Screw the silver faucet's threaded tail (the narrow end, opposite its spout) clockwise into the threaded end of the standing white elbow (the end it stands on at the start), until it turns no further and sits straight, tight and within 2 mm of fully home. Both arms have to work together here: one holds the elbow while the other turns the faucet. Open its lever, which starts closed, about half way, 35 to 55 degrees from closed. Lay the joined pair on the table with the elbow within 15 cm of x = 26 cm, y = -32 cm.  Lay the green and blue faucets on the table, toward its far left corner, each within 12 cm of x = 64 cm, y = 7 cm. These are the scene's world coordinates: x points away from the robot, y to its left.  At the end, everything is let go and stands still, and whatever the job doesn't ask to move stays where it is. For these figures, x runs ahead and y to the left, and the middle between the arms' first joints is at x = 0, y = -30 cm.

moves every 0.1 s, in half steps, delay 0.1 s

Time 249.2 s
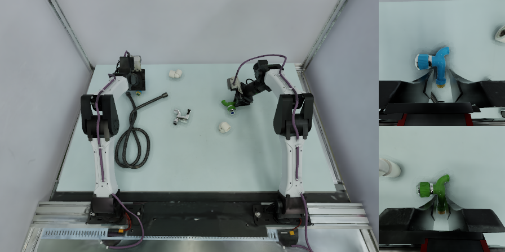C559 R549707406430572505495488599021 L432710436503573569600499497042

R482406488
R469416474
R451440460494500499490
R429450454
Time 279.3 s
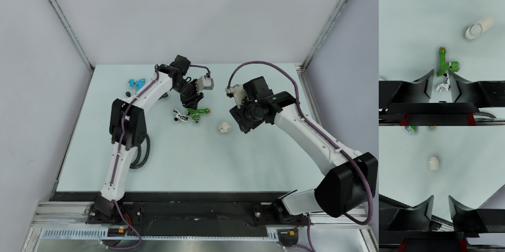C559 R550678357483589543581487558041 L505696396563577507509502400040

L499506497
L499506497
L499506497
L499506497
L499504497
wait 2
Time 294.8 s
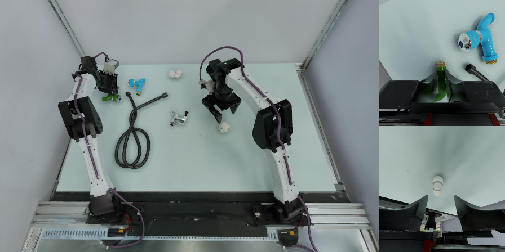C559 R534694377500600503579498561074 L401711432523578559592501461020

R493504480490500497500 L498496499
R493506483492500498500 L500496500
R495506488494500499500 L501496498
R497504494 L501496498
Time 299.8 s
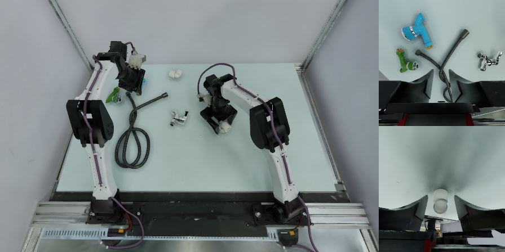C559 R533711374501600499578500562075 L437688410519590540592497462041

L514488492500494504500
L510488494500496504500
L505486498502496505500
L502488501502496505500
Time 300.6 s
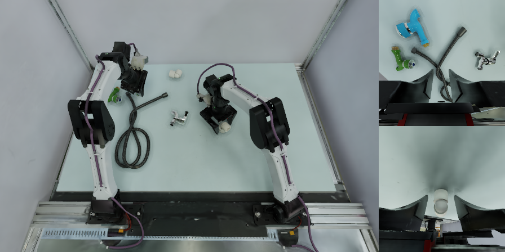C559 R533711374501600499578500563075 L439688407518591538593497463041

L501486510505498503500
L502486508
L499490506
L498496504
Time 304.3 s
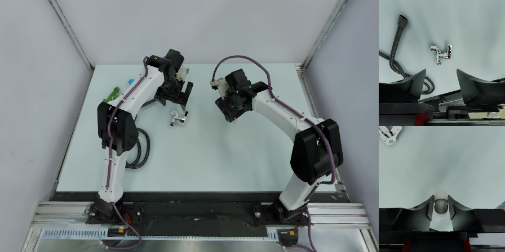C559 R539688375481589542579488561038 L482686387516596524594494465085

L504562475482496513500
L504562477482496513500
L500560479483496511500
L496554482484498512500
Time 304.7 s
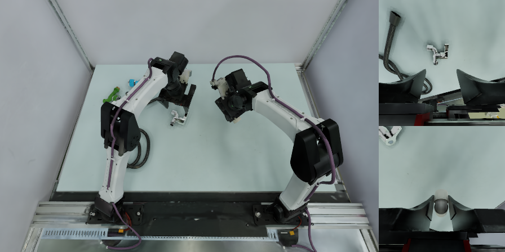C559 R539688375481589542579488560038 L484688385515596522594493466085

L493550485487498511500
L492548486487498511500
L492548486487498511500
L491548488487498511500
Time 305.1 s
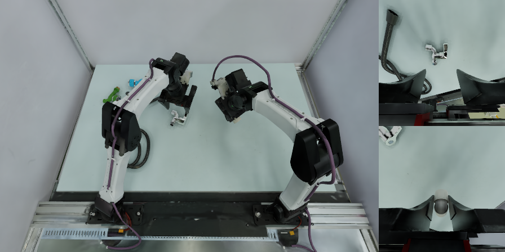C559 R539688375481589542579488560038 L485689385515597522594493466085

L491546488487498511500
L491534488489498508500
L492518489493500505500
L497502494
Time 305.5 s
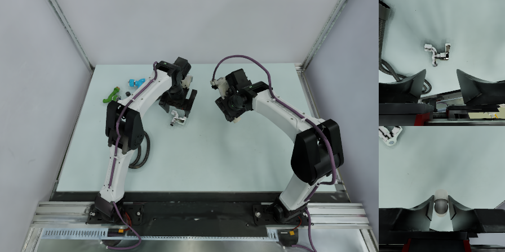C559 R539687375481588543579488560038 L484695384510598516594496467085

L498496499
L500496500
L501496503
L501496503
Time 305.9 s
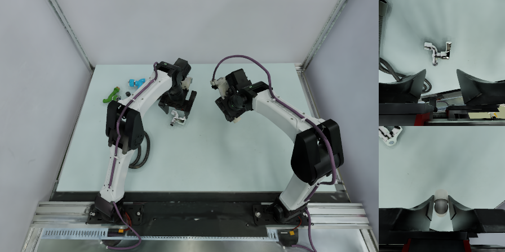C559 R539688375481588543579488560038 L483695383509598515594496467085

L501496503
L501496503
L501496503
L501496503
L501496503
L501496503
L501496503
L502496501
L502496501
L504496502
L502496501
L502496501
L507524513505504503500
L513546523509506509500
L512552525509508509500
L512568525507506508500
L506570522506504506500
L501562519504502505500
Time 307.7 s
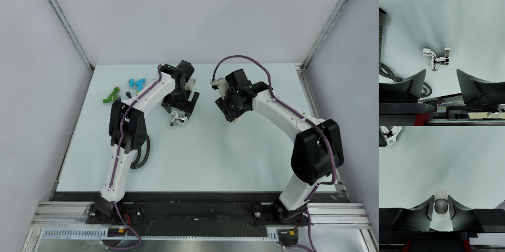C559 R539688374481589542579488560038 L486699385508598519594499465085

L500558513
L500554512
L498548508
L495548502
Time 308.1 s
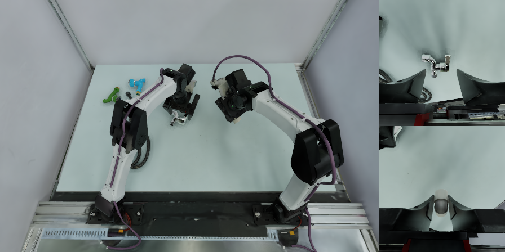C559 R539688374481589542579488560038 L486704387508598521593500464085

L493546501
L492542498
L492536498
L494534499497500505500
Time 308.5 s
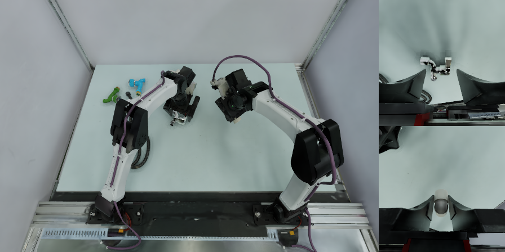C559 R539688374481589542579488560038 L486707387508598520593500464085

L490534492494500506500
L488534489493500508500
L488532489493500508500
L490530490493500508500
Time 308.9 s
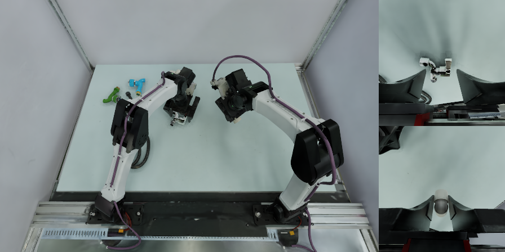C559 R539688374481589542579488560038 L486708387508598520593500464085

L488530489493500508500
L490530490494500506500
L490526490494500506500
L490526490494500506500
L491524491494500506500
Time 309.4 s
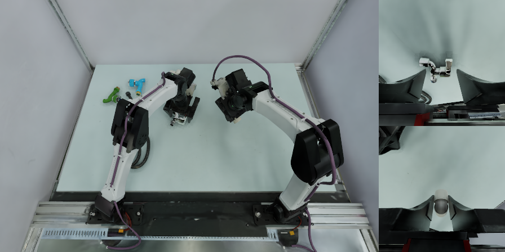C559 R539688374481589542579488560038 L486709387507598519593500464085

L492518493
L496510495
hold
hold
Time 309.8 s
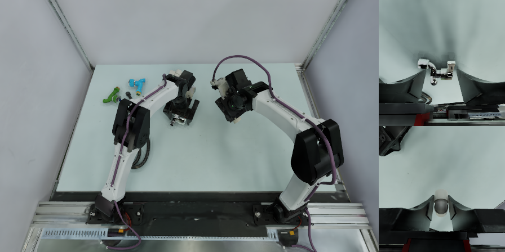C559 R539688374481589542579488560038 L485712386505598517593502464085

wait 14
L501496503
L501494503
L502494501501500498460
L502494501501500498460
L503494504503500499460
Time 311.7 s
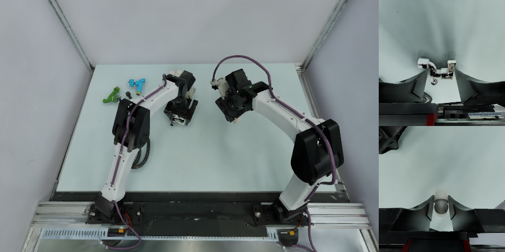C559 R539688374481589542579488560038 L485712385504599516593502464066

L503494504503500499460
L503494504503500499460
L503494504501500498460
L501494503
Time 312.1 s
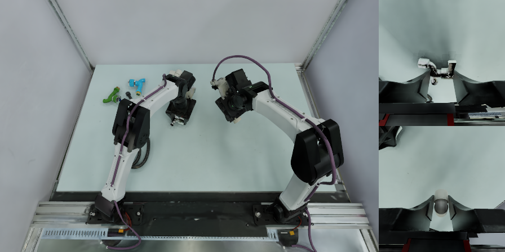C559 R539688374481589542579488560038 L485712386504599517593502464057

L503494504
L503494504
L504496502
L503496504
L504496502
L504496502
L504496502
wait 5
R473496503495508513490 L498474499503500499490
R446492507489514528490 L498444499505500498490
R421490511482520541490 L492420502507494495490
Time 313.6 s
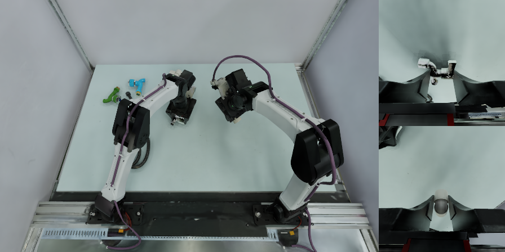C559 R539688374481589542580489560038 L485711386504598517593502464057

R402486517479522550490 L485398506509488491490
R391486516477524556490 L471398511508472489490
R386486508474524556490 L453408515507458488490
R381482510476522557490 L438432518502446488490
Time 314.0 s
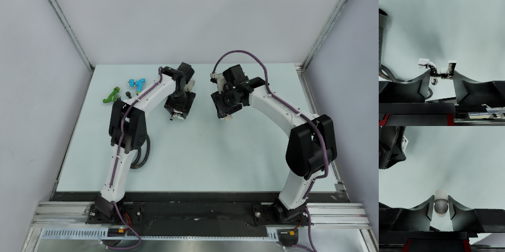C559 R529687376469587538586509550038 L484700387507598521594500467057

R374478513476522560490 L430450516498440487490
R372478514478522561490 L434458516498438487490
R372478517480522562490 L441456516499440486490
R371476519480522562490 L445454518499440486490
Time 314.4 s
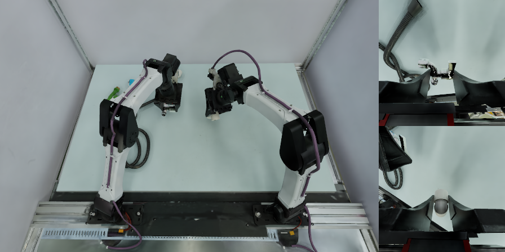C559 R516686377453582533586534537038 L474694390505598521600496492057

R371476519482522563490 L445452518500438484490
R371480519480522562490 L444456519500438484490
R373484515480520562490 L441464516497438485490
R377494513475520562490 L441472516494438485490
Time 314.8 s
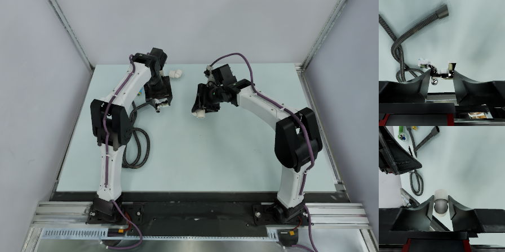C559 R502684380438571534579558523038 L465689392505597522598491519057

R381500510475520562490 L443478517494438485490
R381500510475520562490 L443488517493438487490
R381496513478520561490 L441500516491438488490
R380490514480520562490 L441512516488440489490
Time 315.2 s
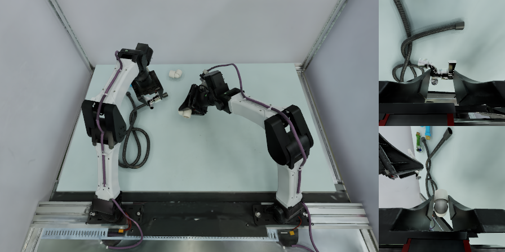C559 R488686381427558535564577506038 L456686395504598521589487544057

R380488514482520563490 L442522518486440488490
R384488512482520563490 L442534518483440489490
R393488512483520561490 L446548516481442489490
R418484512488516548490 L460550510480454491490
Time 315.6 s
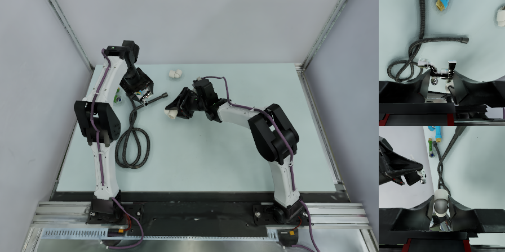C559 R473688383418543538543590491038 L447684398504598521573483566057

R432480513490514543490 L468546508481460492490
R442478514493514537490 L474538506485466494490
R445478513494514536490 L477534505486468492490
R445482509496510532490 L476534503487470495490
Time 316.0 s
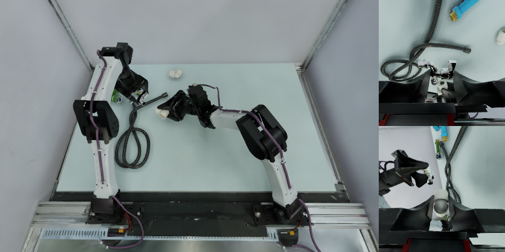C559 R465689384415533542527594482038 L442687400503599516561485578057

R449480506498508529490 L477534504487472495490
R459474507502506522490 L483534502489480496490
R470466509506504519490 L495532497489482496490
R475462509507502515490 L502530492488482498490
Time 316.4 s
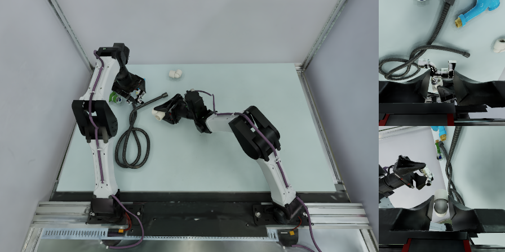C559 R461692384415529544520595475038 L440688400503599515553486583057

R476462510510500515490 L507528488486482497490
R477466508509500512490 L511528483484480496490
R478470506509500512490 L512528482486484497490
R480476503509500509490 L510528485486486497490
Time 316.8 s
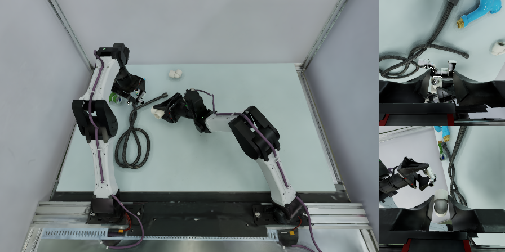C559 R460689385415526545516596477038 L440688400504599513548487587057

R485488499504498505490 L508528486488490498490
R492498498 L507524488489492499490
L506524489489494499490
R504504502 L506524489489494499490
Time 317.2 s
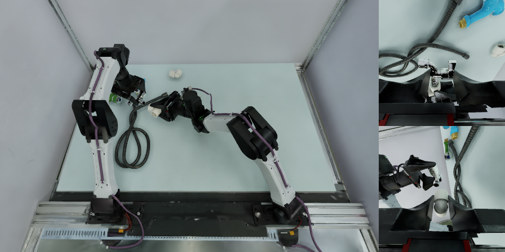C559 R457687385413521545513597480038 L441689400504599512545487588057

R504504502 L506524489489496499490
R504504500 L505524491491496500490
R503504499 L504524493491498500490
R503504499 L501522494493498501490
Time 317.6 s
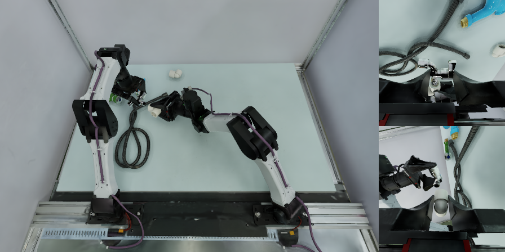C559 R457686385413521545513597480038 L441689399504599511544489589057

R504504502 L500516496
R502504501 L499508497
R502504501
R504504502
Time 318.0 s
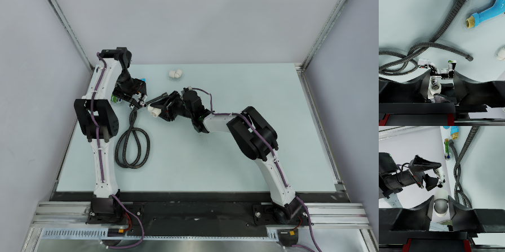C559 R457687385413521545513597480038 L441692398504600507543492590057

R504504502
R504502502
hold
hold
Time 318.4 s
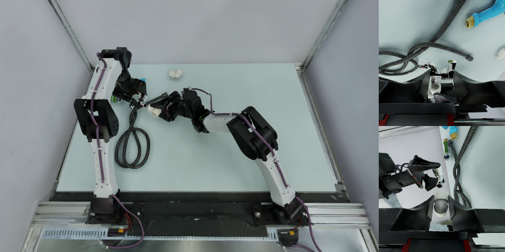C559 R457687385414522545514597479038 L441692398504600507543492590057

hold
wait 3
L511498497503502499490
L521498491504504497490
L529498489505504498490
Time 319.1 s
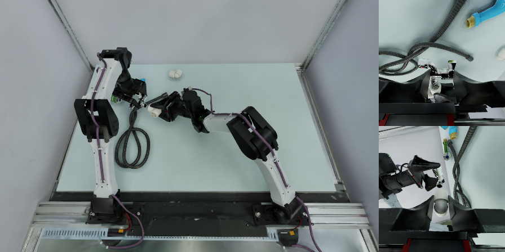C559 R457687385414522545514597479038 L442693397504600506543493590057

L532482492510504499490
L526462503517502498490
L519454508517500498490
L515456506515498497490
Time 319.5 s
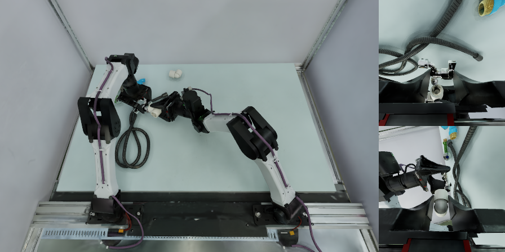C559 R457687385414522545514597479038 L447697394504600503547495588057

L511462504513498498490
L513466500510498499490
L517464498510498499490
L514462499510498499490
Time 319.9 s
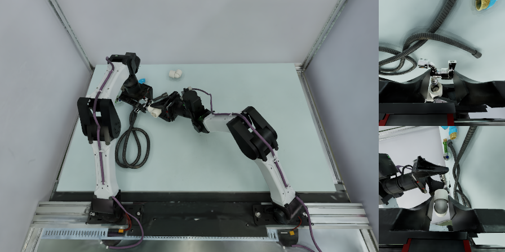C559 R457687385414522545514597479038 L448696394504600505547494588057

L512464500510498499490
L510464499508498498490
L511464497508498498490
L511464497508498498490
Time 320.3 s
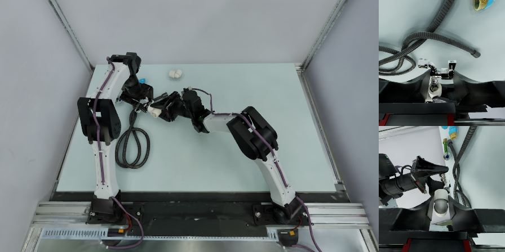C559 R457687385414522545514597479038 L449696394503600506546493588057

L509464496508500498490
L511466497506500497490
L511476497
L510492494
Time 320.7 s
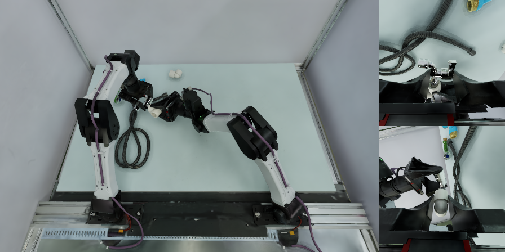C559 R458687385413522545514597479038 L449692395503599511545489588057

L504504497
L496504500
L495504502
L496504503
L497504501
L500504500
L499504502
L499504502
L500504500
L500504500
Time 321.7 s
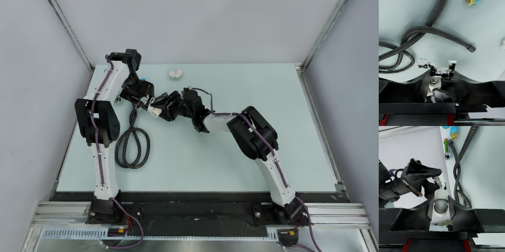C559 R458687385413521545513597479038 L450690394504599511546488588057

R500504500 L500506500
R500504500 L500506500
L500504500
L500504500
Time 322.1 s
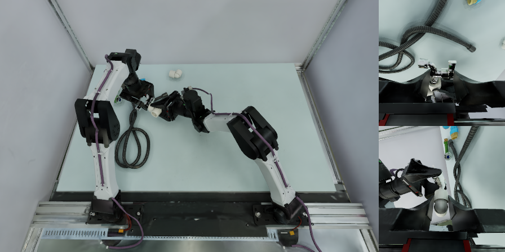C559 R458687385413522545513597479038 L450691394505599510546489588057

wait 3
L506500497
L515498493
L519496490
L520496488
L520494488503500499490
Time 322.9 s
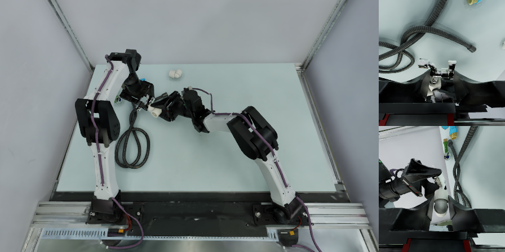C559 R458687385413522545514597479038 L450691394505599510546489588057

L520494488505500496490
L520492488510498494490
R497492501 L517484489515498493490
R497484501506500506490 L517474493519498490490
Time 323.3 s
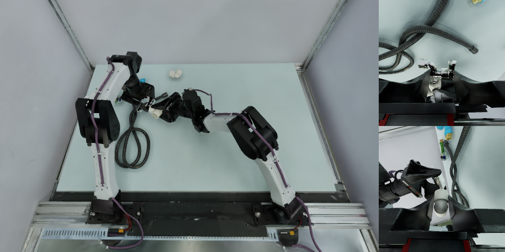C559 R458689385414526544516596476038 L451693394505599510544488589057

R496480503507500508490 L515470493519498490490
R496482503507500508490 L515472493518498487490
R497486501506500506490 L518476492518498487490
R497488501504500505490 L518480492518498485490
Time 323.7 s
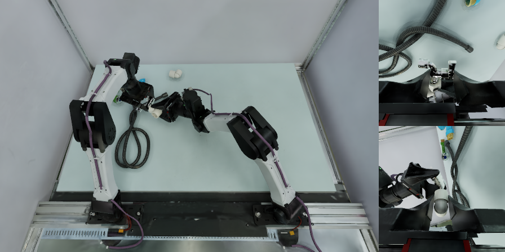C559 R458688385414524545515596477038 L451692394507598519542480588057

R498492499 L519484490517498486490
R498496499 L519486490515498485490
R498496499 L519486490515498485490
R498496499 L518488487515500485490
